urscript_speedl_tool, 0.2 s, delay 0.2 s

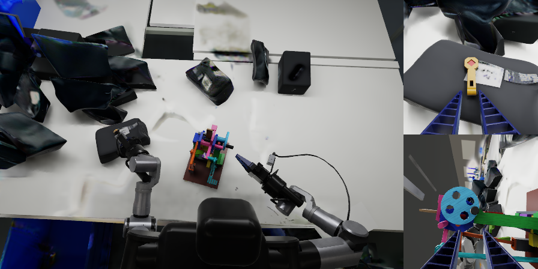R 181 1072 331, -70 -5 71, 4 99 11, 35. L -376 1191 450, -58 52 62, 73 0 68, 28. Camera 1298, 2 93 38, 100 -2 0

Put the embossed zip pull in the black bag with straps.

speedl(in_tool([0.000, 0.000, 0.000, 0.00, 0.00, 0.00]), a=5) # right
rq_move(166) # right
speedl(in_tool([-0.006, 0.000, -0.153, 0.00, 0.00, 0.00]), a=5) # left
rq_move(184) # left
